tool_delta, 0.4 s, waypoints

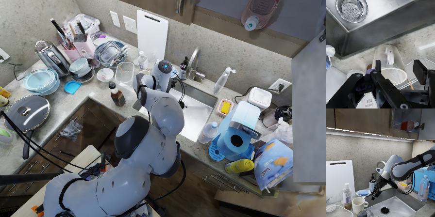R -76 838 631, -26 87 41, -85 -1 -52, 54. Camera 971, 1 89 45, 100 -1 0

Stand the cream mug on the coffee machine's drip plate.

R498498550500500500499
